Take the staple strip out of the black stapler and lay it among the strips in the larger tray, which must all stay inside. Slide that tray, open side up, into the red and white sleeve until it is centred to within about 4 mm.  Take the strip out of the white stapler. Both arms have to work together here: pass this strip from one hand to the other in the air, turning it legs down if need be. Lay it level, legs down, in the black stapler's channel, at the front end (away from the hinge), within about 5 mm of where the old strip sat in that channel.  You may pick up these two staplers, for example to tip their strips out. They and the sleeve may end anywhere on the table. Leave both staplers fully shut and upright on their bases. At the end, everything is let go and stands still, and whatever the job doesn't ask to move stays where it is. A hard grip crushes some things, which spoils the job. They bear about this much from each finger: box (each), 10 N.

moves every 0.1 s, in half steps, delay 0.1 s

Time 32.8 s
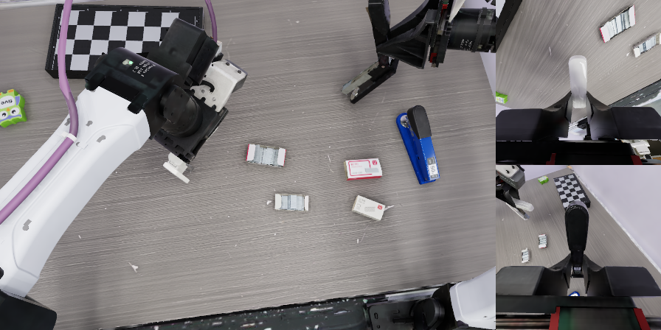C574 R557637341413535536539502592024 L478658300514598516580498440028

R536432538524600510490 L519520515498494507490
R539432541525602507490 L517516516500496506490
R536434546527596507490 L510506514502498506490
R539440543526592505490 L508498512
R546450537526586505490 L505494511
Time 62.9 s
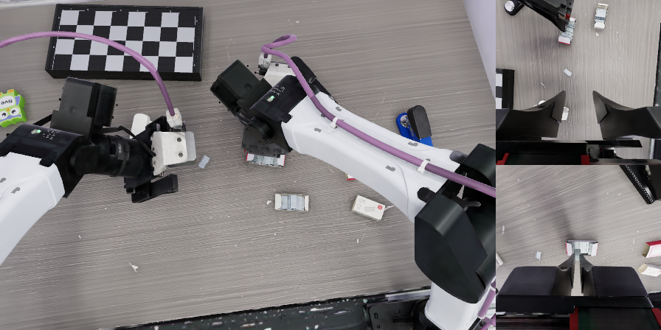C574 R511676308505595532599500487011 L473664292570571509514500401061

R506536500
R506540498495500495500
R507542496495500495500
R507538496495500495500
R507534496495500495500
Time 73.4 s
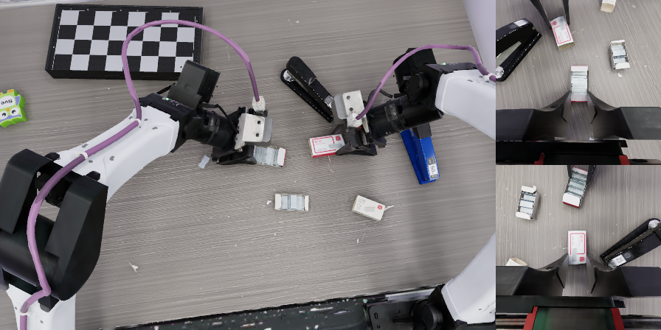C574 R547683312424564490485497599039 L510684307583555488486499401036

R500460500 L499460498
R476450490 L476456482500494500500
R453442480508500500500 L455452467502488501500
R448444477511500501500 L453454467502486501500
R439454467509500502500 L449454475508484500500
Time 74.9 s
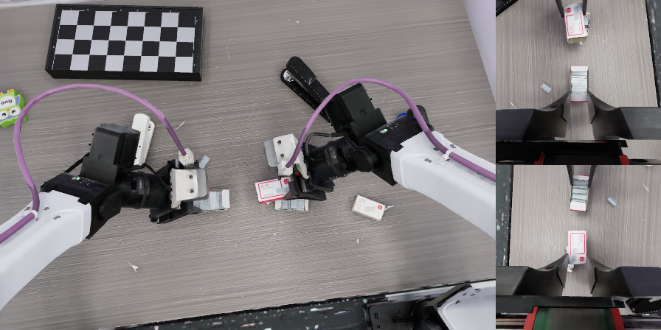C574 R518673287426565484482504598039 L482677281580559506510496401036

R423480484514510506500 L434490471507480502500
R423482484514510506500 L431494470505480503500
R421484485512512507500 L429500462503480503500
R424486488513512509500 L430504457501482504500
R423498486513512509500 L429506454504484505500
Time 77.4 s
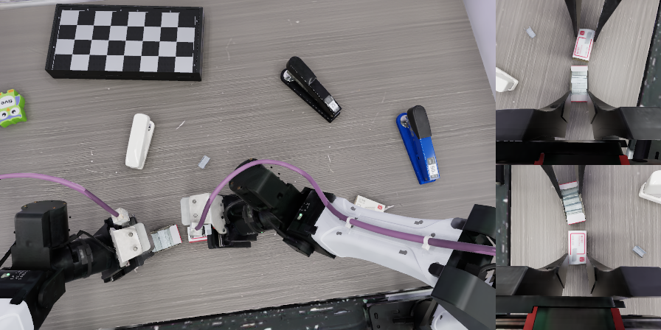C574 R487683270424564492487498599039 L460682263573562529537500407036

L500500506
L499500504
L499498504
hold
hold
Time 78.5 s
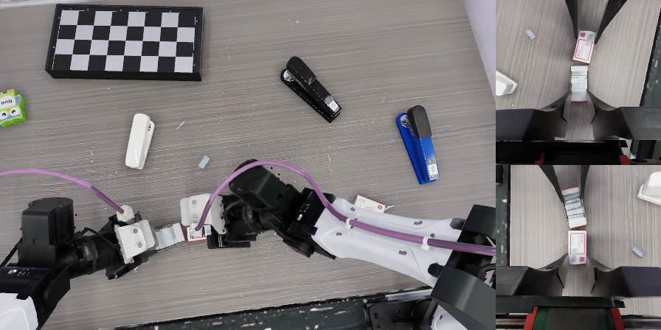C574 R487683270424564492487497599039 L461683264573562528537499407036

R502504499 L514502504
R501504498 L515500502
R501504498 L513502501
R501504498 L508504500
R501504498
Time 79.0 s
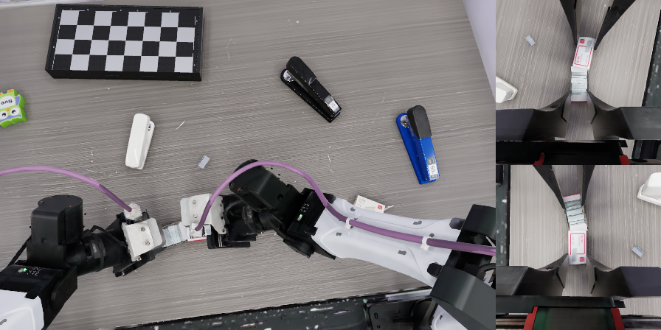C574 R486683270423564492487497599039 L464683265574561528536500407036

R502504499
R504504499
R504504499
R504504499 L499502496
R504502499
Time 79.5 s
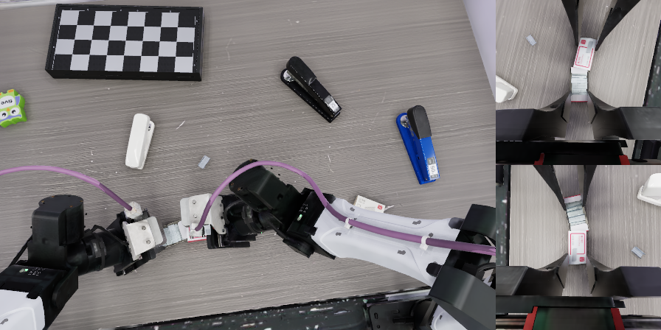C574 R486683270423564492487497599039 L464683266574561529537500407036

R504502499 L499502496
R504502499
R504502499
R503502497
R503502497
R504502499
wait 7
L501498496
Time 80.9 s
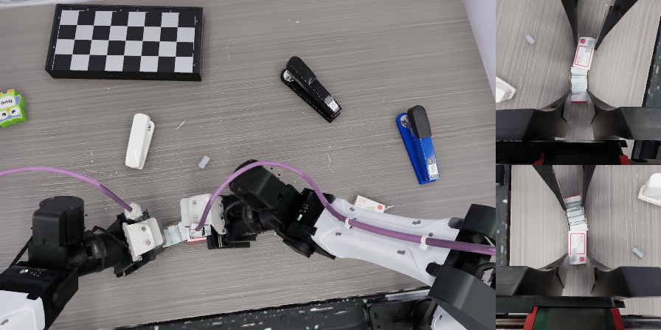C574 R486683270423564492487497599039 L464683265574561529537499407036

L504496491
L503496487
L504496493
L503496497
L504498499
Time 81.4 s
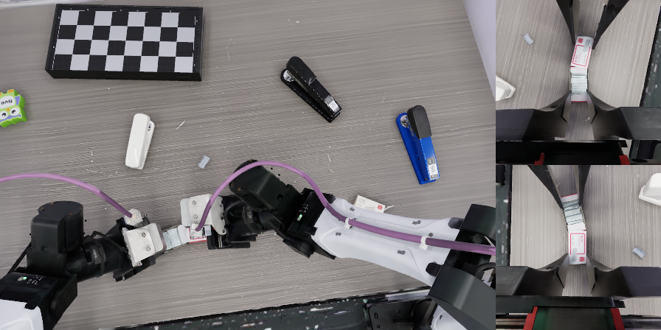C574 R486683270423564491487497599039 L464683264573561530537501407036

hold
hold
hold
hold
hold
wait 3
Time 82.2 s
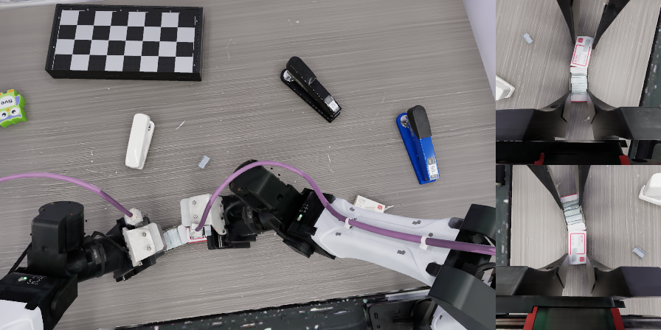C574 R486683270423564491487497599039 L464683264573562529537500407036

hold
L505498503501508498500
L506500507501516498500
L507500510503522495500
L510496514504528493500
L510494514506528492500
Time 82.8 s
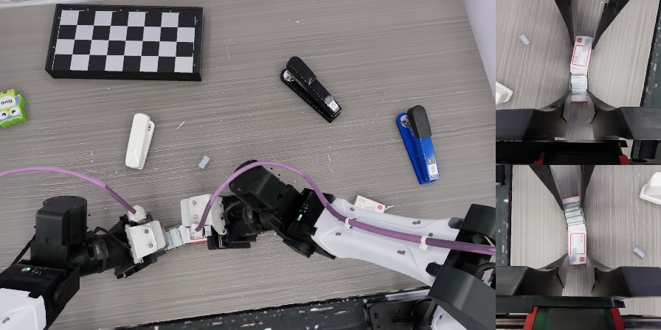C574 R486683270424564491487498599039 L465684264574562525533499405036

L512494513506530490500
L509492510506522492500
L510492512506522492500
L510492514508522492500
L510492512506518492500
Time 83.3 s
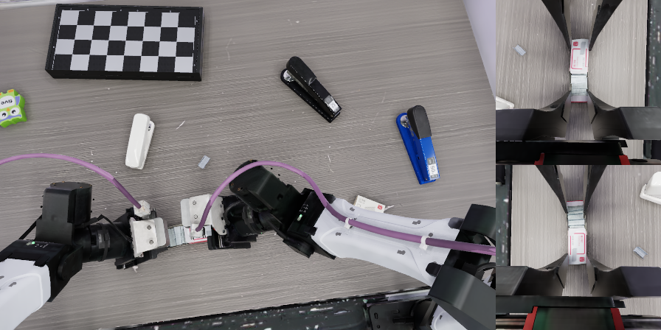C574 R487683269424564491487498599039 L467684266578561515520498402036

L507490510506514492500
L504490507507508494500
L502490508505506495500
L502490506504504493500
L502490506504504493500
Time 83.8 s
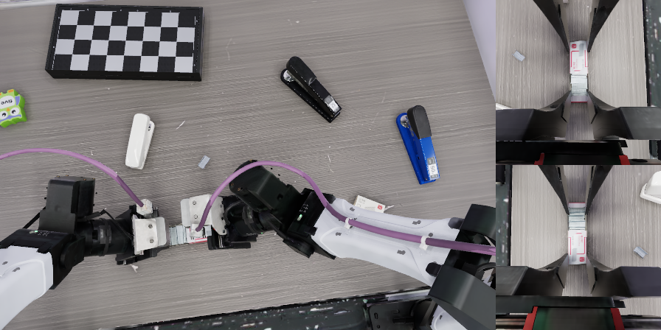C574 R487683269424564491487498599039 L467684266580560511515499401036

L502492506504502493500
L504492505503502495500
L504492505
L504494505
L504494505
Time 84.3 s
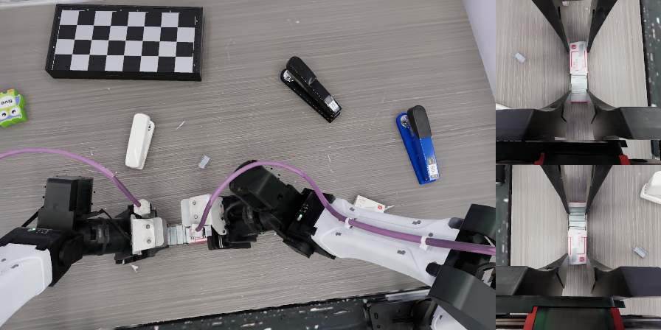C574 R487683269424564491487498599039 L467684266581558510513499401036

L504496505
L501496504
L501498504
hold
hold
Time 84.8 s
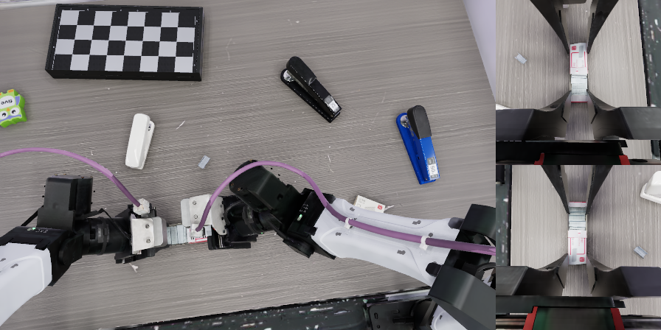C574 R487683269424564491487498599039 L468683267581557510513499401036

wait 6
L499502502
L499504502
L499506502
L498506501501500502514
L498504501501500502514
L498506499501500502511
L495508495
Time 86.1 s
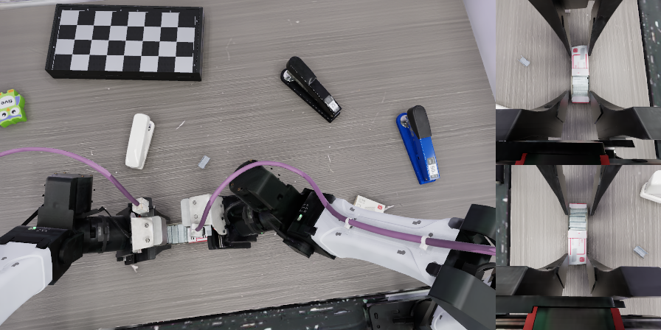C574 R487683270424564491487498599039 L469683268583555511512501401049

L494510493497498505500
L493510491495498505500
R498500501502500499500 L478510489495498504500
R498500501501500498500 L463508488
R498500501501500496500 L450506485496498501500
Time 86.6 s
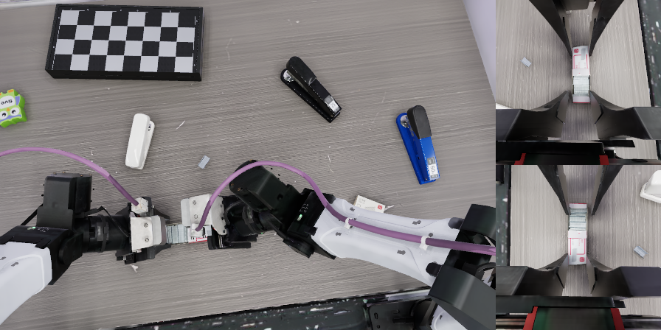C574 R487683270424564491487498599039 L467683268582555512513501401049

R498500501500500494500 L451502483
R498500499502500491500 L460498482499506498500
R496502499502500491500 L466498483497508497500
R496500499502498493500 L480496495497508497500
L490496507497506497500
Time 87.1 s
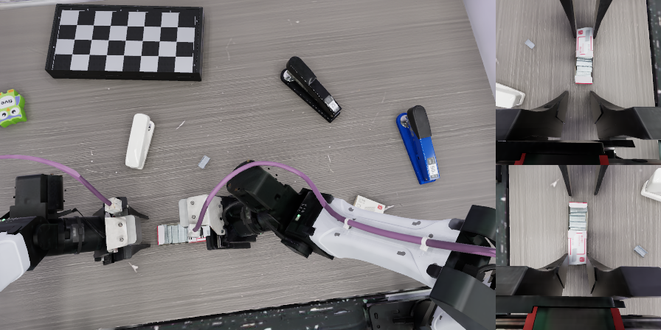C574 R487683270425566492488498599039 L458683269582556514516502401049

L502496514497506497500
R496500499 L505496519496504495500
R496500499 L516498512495502495500
R496500499 L526498505495502495500
R496500501 L539496499496502495500
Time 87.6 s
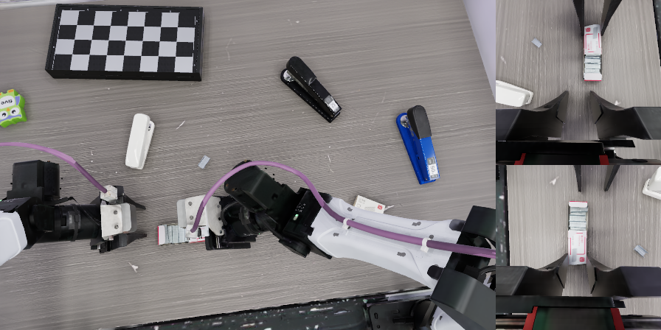C574 R487683270427568492487497599039 L457683273582556513514502401049

R496500501 L548496499495500491500
R496500501 L545496496496498485500
R494500502 L540498493496498478500
R496500501 L539498491497498474500
R496500501 L543498492498500469500
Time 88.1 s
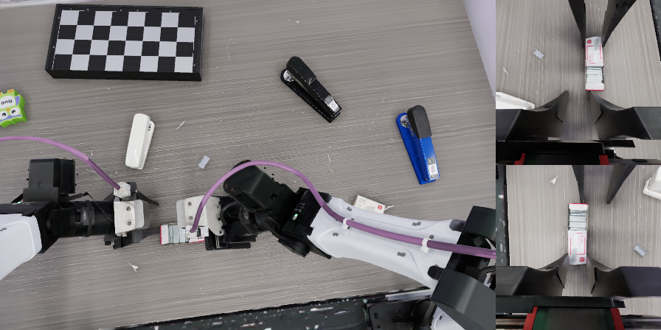C574 R487683270427568492487497599039 L463683275584552513513503401049

R494500502 L549494490497502468500
R494498500 L555490489498504463500
R492498500 L554488487499506467500
R492498500 L550488486500508471500
R491498498 L544488487500506477500
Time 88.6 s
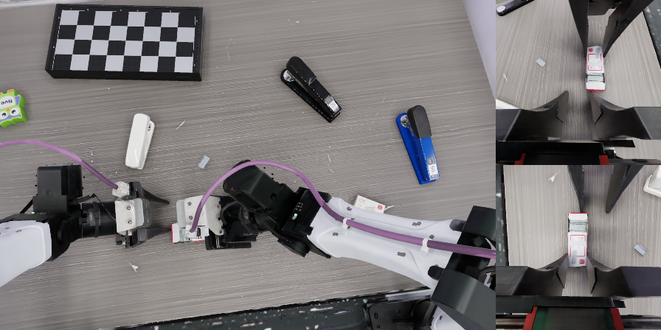C574 R488684270428569493487497599039 L469684276590540515515502401049

R491498498 L531490491499504482500
R491498498 L528490490496502487500
R492498500 L528492488495502489500
R491498498 L528492488496504493500
R492498500 L521494486494504493500
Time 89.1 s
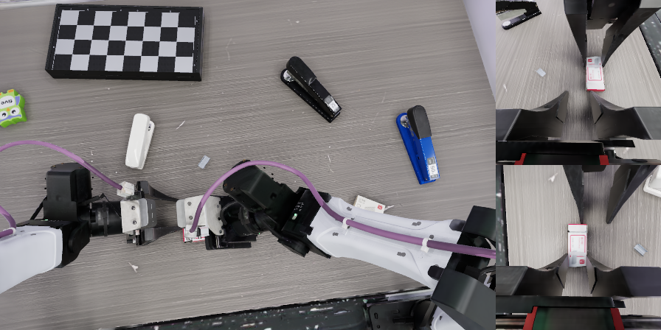C574 R488684270428569493487497599039 L473682277593533515515503401049

R492498500 L515498485495502495500
R493498498 L510500485495502495500
R494498500 L508502485495502497500
R494498500 L508502483495502497500
R494498500 L508502483495502497500
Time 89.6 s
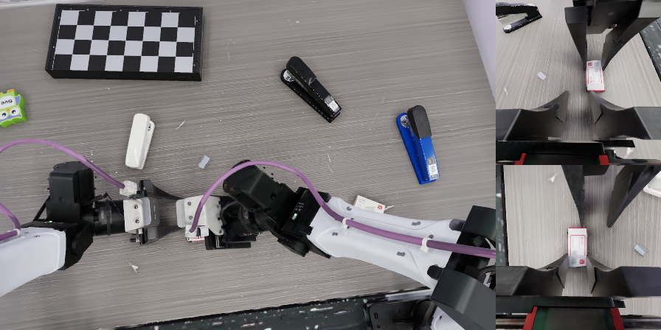C574 R487684270428569493487497599039 L475682277594532515515503401049

R494498500 L506502484495502497500
R494498500 L504502486495502497500
R493498498 L502502491
R494498500 L502500493
R494498500 L501502496
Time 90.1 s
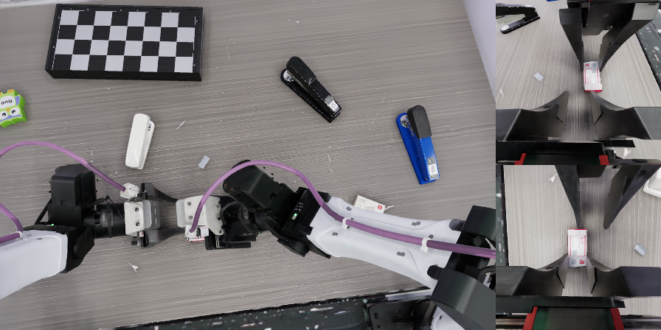C574 R487684270428569493487497599039 L476682275594531513514501401049

R494498500
R493498498
R494498500
R494498500 L504500499
R494498500 L506500500
R494498500 L511500501
R494498500 L511500503
R493498498 L506502507
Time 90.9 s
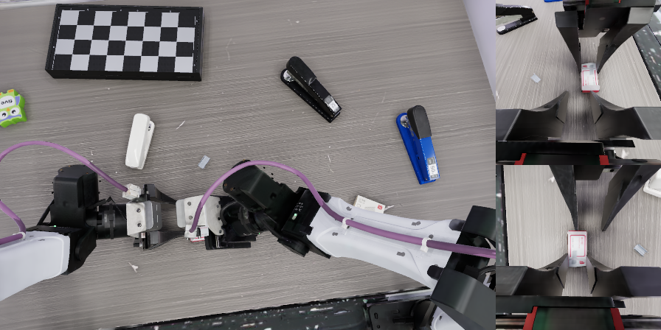C574 R487684270428569493487497599039 L477682274595530512513499401049

R494498500 L504502507
R494498500 L502502508
R494498500 L502502508
R494498500 L502502508
R494498500 L502500508
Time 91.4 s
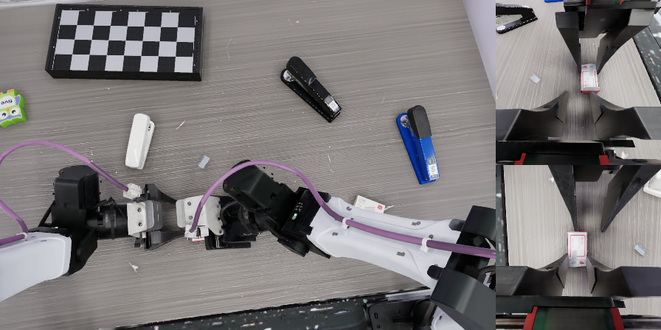C574 R487684270428569493487497599039 L477682274595530512513498401049

R494498500 L502500508
R494498500 L502500508
R494498500499500504516 L487496506
R494498500499500504516 L472490504
R495482497499500502512 L457486504
R499468496 L446476509507498504500
R499452496 L432452515507484509477
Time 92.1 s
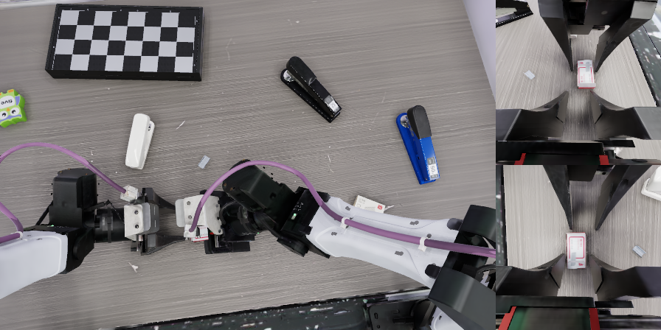C574 R487684270428569493487497599054 L475683272594531511513495401049

R498438499 L424436509502472514477
R493434521498512492488 L410418507494454523483
R488430545496524485488 L398416508487440529500
R483436573494540471491 L389424504474428534500
R491458588488554458500 L384432500466420535500
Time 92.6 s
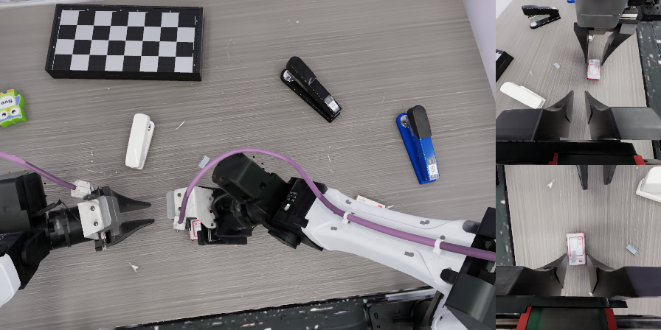C574 R485677273432573494490499600043 L461667276588536532534502406026

R509490589482564443500 L382432502462418534500
R527510582477568434500 L376428504462414534500
R537510585477572432500 L382438502462412534500
R540504591479574431500 L389446496462410534500
R542502590481574433500 L407464493470432527500
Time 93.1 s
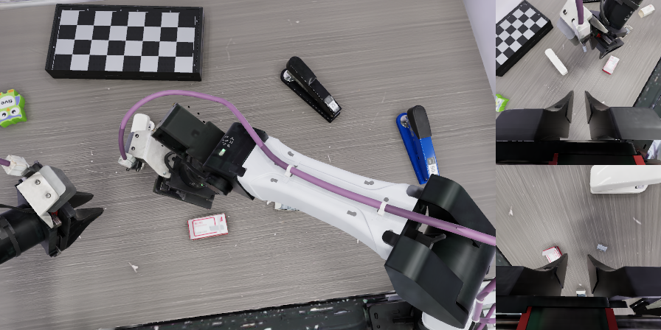C574 R478674290456590506521504598043 L443651278560555559571499429026

R548504582480574431500 L419470494479452521500
R557514548482558443500 L438484495487470514500
R565520517484542457500 L453490497493480512500
R575514487484526467500 L465492500497486511500
R552492492493518481500 L469488502499488511500
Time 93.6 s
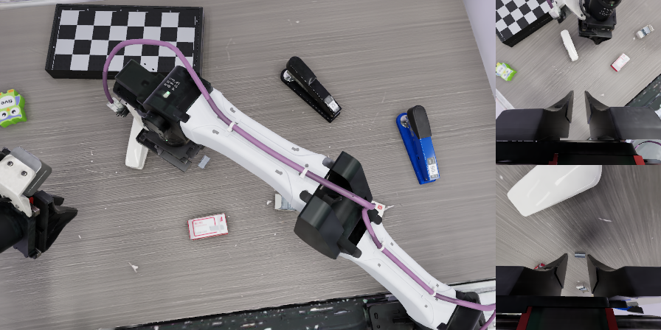C574 R478680304486599507550500586043 L435648276544565562583495445026

R524480506500514494500 L471486506501488512500
R516480512501512498500 L469484509503488512500
R513480511502510499500 L473486508503490512500
R512480513502510499500 L481490505502492508500
R513484511502510499500 L490496501502496506500
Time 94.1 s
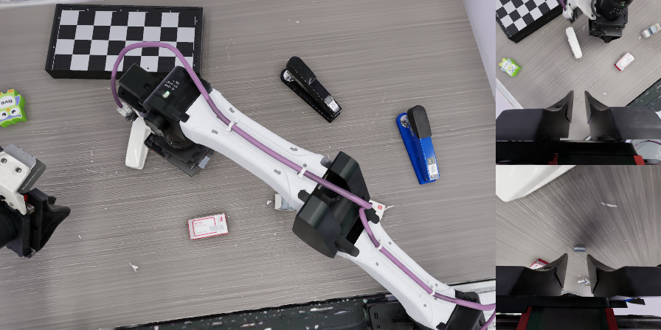C574 R481681303492600505552500585043 L432647276539567563586498448026

R515482510501510498500 L496498499
R512484511502510499500
R508484508502508499500
R504488505
R499490502
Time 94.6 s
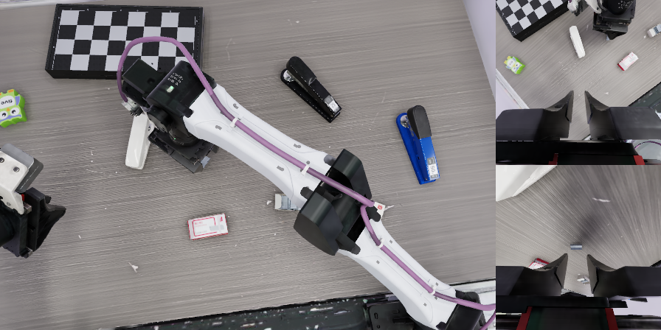C574 R483680304493600506556499583043 L431647276537567564586500450026

R496490499
R494492500
R494492500
R496492501
R498492501
R498494501
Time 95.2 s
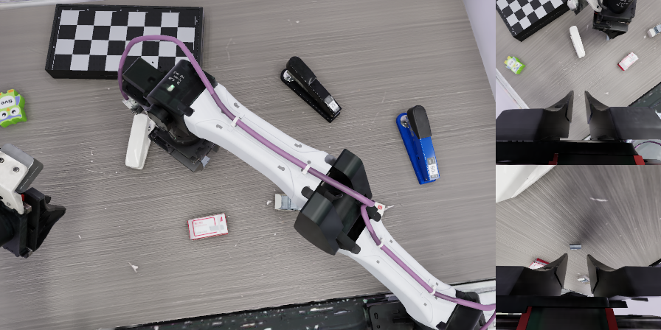C574 R483679304493600506557499582043 L431647276537567564586501450026

R500494500
R500494500
R502494499
R499494498
R500494500
R500494500
R500494500
R500494500
R498494501
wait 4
R495512497500496500500
R491518496
R490522494500494500500
R495526495
R495532495
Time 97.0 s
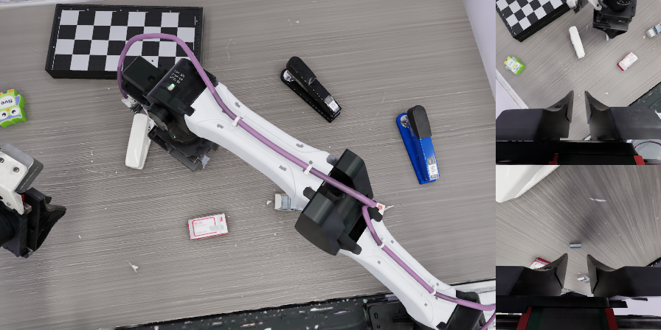C574 R483679304492599507557499582043 L431646276537567564586500449026

R495530495
R491526498
R488524501
R489524499
R493524498
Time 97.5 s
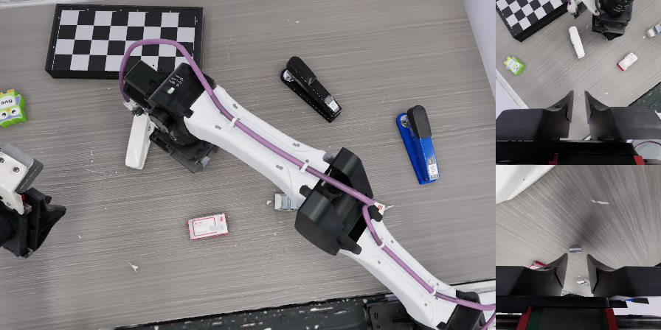C574 R482682304493600506557499582043 L431646276537567564586500449026

R495522495
R496520495
R496518495
R496518495
R496512495
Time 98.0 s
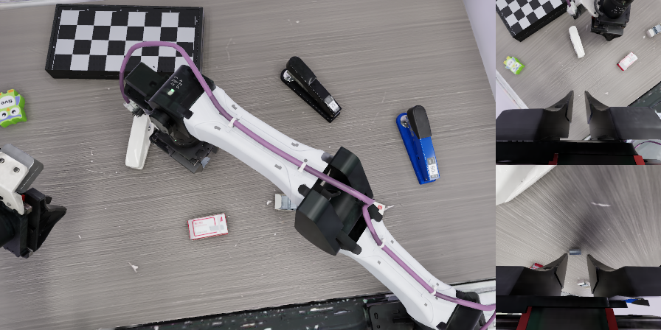C574 R482683305493600506556499583043 L431647276537567564586500449026

R495508495
R496506495
R497502497
hold
hold
